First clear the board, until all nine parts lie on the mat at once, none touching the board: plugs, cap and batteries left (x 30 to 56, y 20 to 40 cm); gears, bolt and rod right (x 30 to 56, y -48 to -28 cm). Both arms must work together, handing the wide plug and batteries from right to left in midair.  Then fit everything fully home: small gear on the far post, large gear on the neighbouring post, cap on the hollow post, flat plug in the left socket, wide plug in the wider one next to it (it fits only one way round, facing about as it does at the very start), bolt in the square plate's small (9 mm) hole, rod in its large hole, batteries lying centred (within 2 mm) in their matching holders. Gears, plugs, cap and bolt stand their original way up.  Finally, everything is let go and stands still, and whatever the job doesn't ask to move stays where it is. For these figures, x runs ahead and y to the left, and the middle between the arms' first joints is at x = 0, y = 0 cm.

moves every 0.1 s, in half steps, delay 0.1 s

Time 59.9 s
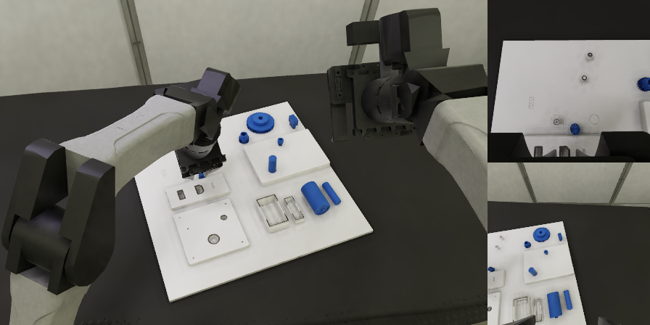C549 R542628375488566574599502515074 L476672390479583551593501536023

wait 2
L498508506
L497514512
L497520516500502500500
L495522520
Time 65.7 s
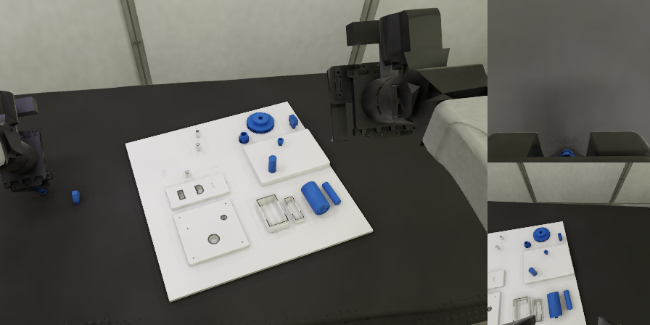C549 R542628375488566574599502515074 L399679388484582556596501527011

L501522484494500498490
L501522484494500498490
L501520484494500498490
L501518484494500500490
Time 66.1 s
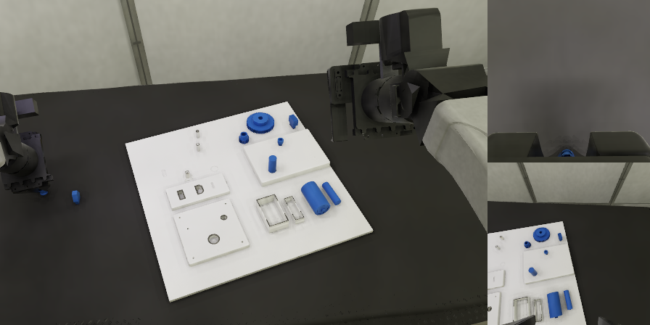C549 R542628375488566574599502515074 L400680387484582555596500527011

L501512490
L500506494
hold
hold
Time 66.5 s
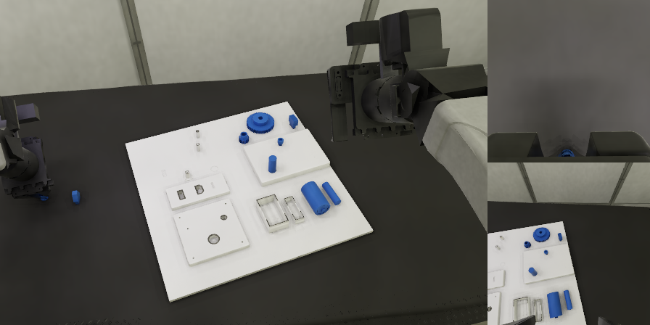C549 R542628375488566574599502515074 L400682386485583553596500527011

hold
R481504519496496498495 L500500498500500500516
R463508540492492495495 L500498498500500500516
R429540571476486492488 L500498498500500500515
R408570588465482490491 L498494502
R400610583451480485486 L498494502
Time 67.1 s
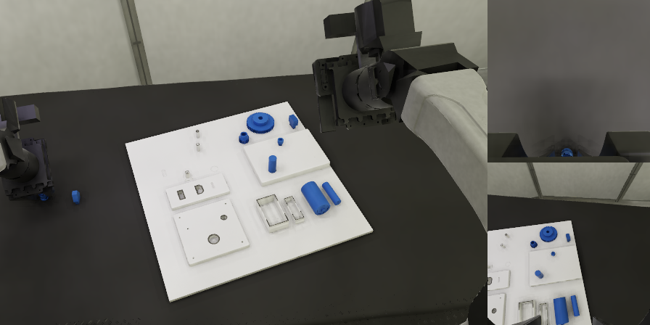C549 R534631382485572567598501521057 L400682386485583553596500527027

R405634570443480480492 L498494502
R420628551445482480488 L498476504504500500500
R431614539451484483500 L498456506508500503500
R448578533467488488494 L498442506508500503500
